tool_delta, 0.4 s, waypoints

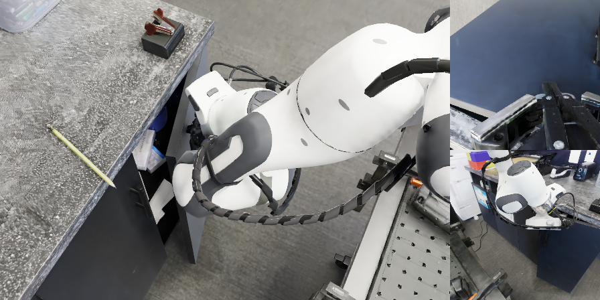R -65 874 528, -36 83 42, -18 38 -91, 0. Camera 798, 0 88 48, 100 0 0

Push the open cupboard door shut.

R464493529509488523499
